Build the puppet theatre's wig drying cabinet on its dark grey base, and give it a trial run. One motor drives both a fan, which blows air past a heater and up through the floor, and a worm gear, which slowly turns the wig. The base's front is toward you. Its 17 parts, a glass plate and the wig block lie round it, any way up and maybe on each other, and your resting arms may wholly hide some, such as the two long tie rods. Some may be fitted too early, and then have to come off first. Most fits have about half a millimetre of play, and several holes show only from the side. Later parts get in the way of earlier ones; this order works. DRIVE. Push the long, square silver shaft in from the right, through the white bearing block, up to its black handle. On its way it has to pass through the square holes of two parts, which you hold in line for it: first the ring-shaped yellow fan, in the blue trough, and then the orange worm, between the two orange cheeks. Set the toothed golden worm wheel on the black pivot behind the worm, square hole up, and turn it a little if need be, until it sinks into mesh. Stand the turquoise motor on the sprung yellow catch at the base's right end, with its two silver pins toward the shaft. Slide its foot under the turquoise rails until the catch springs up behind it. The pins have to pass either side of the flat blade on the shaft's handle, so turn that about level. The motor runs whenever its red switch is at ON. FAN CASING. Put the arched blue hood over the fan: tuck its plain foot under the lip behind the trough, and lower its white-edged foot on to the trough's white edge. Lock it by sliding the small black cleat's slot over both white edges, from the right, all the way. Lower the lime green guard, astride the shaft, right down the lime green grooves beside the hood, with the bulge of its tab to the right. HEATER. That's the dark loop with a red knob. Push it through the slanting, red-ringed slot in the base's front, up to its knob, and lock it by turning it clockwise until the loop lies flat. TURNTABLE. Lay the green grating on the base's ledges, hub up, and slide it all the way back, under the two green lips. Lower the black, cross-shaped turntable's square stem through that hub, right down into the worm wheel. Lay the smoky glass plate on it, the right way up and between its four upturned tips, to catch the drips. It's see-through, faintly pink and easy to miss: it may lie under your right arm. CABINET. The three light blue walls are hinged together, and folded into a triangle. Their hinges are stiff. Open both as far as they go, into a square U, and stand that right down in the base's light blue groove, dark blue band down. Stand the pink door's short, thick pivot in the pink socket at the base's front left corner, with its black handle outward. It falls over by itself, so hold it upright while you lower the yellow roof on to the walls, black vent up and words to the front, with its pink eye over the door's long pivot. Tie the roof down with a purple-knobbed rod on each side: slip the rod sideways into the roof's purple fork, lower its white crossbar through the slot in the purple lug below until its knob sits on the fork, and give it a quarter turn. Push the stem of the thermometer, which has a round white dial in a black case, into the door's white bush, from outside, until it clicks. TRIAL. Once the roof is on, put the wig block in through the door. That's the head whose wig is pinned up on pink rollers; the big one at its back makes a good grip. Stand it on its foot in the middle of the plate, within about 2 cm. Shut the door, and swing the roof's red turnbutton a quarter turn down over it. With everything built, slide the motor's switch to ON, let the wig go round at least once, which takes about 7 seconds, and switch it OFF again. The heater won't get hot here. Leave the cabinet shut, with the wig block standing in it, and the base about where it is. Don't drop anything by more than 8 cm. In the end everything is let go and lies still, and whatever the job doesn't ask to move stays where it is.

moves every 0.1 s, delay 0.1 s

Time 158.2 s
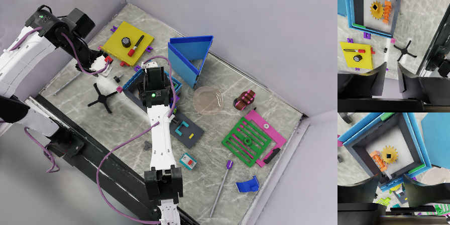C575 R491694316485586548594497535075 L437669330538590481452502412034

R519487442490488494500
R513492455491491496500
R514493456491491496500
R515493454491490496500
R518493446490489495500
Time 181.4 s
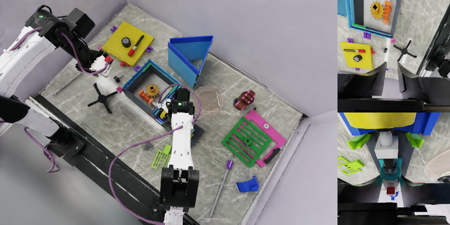C575 R522711280502600499566500575052 L437669330538590481452502412034

R504500491496500499490
R504500491496500499490
R504500492496500499490
R502501495498500499524
R499501499500500500524
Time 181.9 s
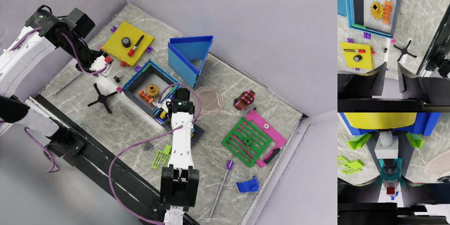C575 R522711280502600498566500575053 L437669330538590481452502412034

R498501501501500501521
R492502513506500503500
R488491520509499504500
R486479523511499505500
R485469526512499505500
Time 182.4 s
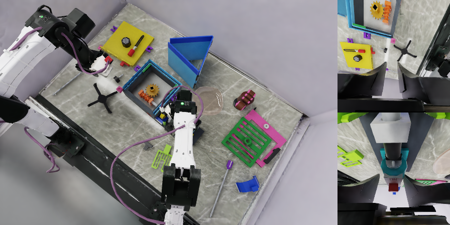C575 R526710274506599488567505574075 L437669330538590481452502412034

R485462529514499506500
R485470527514499506500
R485481524513499506500
R484489522512499506500
R484490524513499506500
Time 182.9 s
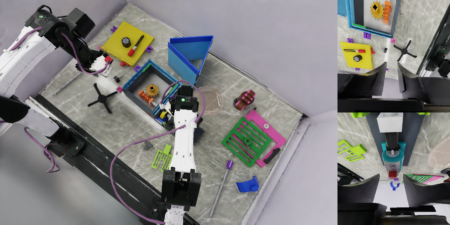C575 R526702275506599487567506574075 L437669330538590481452502412034

R485491526514499506500
R485491528515499506500
R487492527515499505500
R489492524513499504500
R491493520511499503500
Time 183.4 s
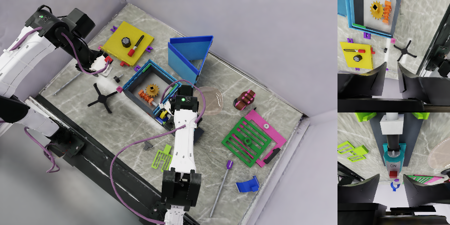C575 R525702275504599488567506574075 L437669330538590481452502412034

R493494515509499501500
R496498510505500501500
R499501504
R501503500
R502503498
